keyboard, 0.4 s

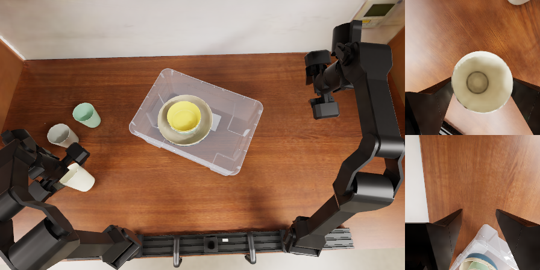R 330 579 368, 4 96 29, 11 28 -95, 50. L -426 717 137, -2 100 2, 60 0 80, 71. Camera 794, 0 93 36, 100 0 0

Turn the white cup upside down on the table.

R> x1 L> a16 f9 w12 i3 j4 x11
